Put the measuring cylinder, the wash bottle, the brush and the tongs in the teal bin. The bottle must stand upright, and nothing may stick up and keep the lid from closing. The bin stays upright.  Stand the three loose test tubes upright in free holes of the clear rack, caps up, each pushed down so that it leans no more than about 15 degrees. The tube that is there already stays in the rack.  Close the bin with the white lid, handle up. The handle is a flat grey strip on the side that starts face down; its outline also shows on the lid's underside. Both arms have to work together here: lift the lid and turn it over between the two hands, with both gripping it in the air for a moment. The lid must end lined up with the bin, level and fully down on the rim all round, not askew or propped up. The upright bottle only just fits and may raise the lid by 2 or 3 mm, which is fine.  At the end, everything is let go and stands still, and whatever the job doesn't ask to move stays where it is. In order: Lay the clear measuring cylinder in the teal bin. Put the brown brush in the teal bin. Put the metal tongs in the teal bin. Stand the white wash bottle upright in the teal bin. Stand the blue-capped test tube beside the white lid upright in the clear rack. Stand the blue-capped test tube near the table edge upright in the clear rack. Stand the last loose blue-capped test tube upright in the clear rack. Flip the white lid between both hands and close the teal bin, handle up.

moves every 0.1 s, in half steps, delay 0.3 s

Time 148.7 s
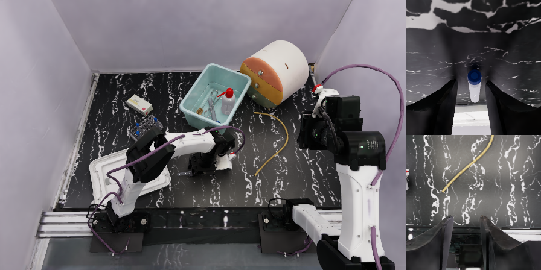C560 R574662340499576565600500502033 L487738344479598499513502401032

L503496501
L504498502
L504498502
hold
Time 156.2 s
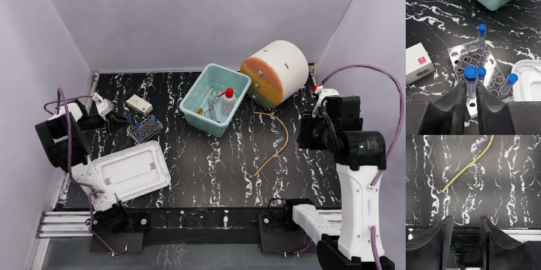C560 R574662340499576565600500502033 L424710390589522541541502409011

L493530497495500506490
L495536496495500506490
L495534496493502504490
L495534496493502504490
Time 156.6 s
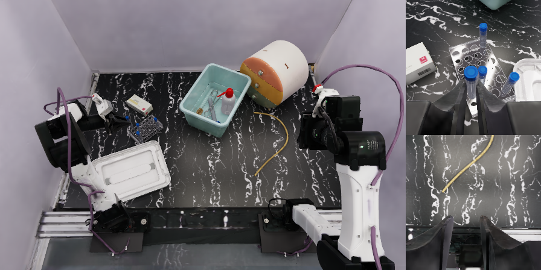C560 R574662340499576565600500502033 L424710390589522541541503409011

L494532499493500504490
L496536498491500504490
L496540498491500504490
L495540496491500504490
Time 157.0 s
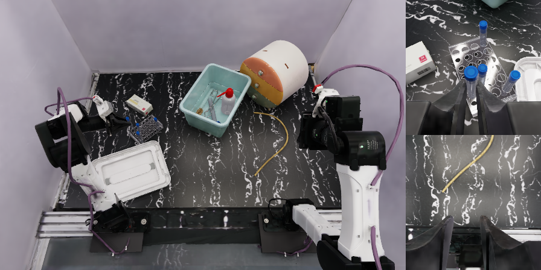C560 R574662340499576565600500502033 L424711390588522541541505409011

L497542495489500502490
L497546495488500503490
L497550495488500503490
L497552495487500502490
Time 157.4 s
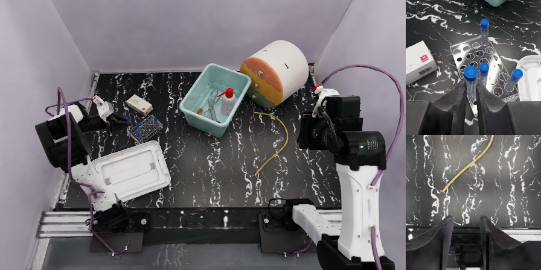C560 R574662340499576565600500502033 L423712390588522542541506409011

L497554495487500502490
L497558495487500502490
L497556495487500502490
L497554495487500502490
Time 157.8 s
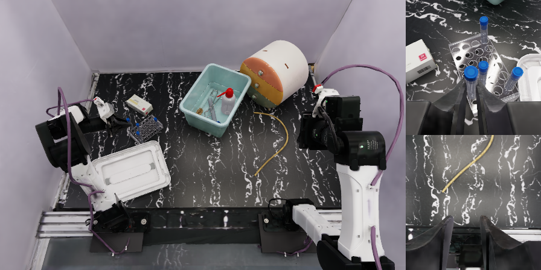C560 R574662340499576565600500502033 L424713390588522542541507409011

L497560495487500502490
L500500500500500500490
hold
hold
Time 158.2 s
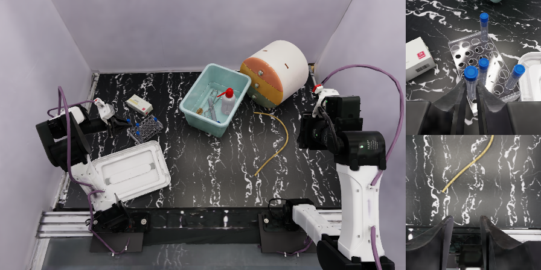C560 R574662340499576565600500502033 L424715390588521542541506409011

hold
L498502497
L496500493
L496500493
L496500493
L497504495
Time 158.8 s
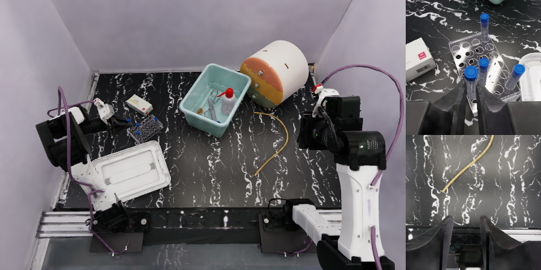C560 R574662340499576565600500502033 L423714390588521542542507409011

L498510497
L498512497
L498516497
L498520497
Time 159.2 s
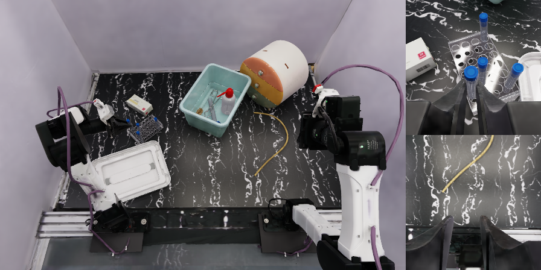C560 R574662340499576565600500502033 L423714390588520542542507409011

L498524497
L498530497
L498536497
L498536497
L498540497
L498544497
L498546497
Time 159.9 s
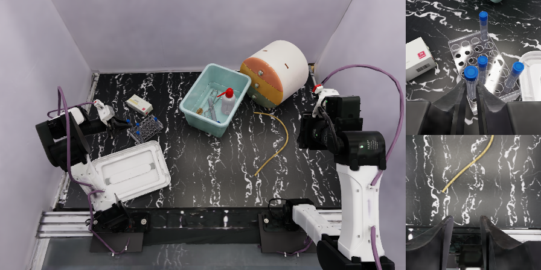C560 R574662340499576565600500502033 L423715390588520542542508409011

L498550497
L499554496493500500490
L499556496493500500490
L500500500500500500490
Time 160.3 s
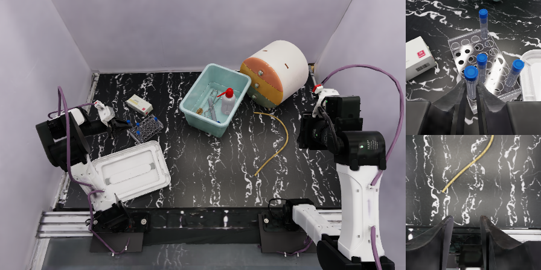C560 R574662340499576565600500502033 L423716390588520543542509410011

L500500500500500500490
hold
hold
L498504501491500504490
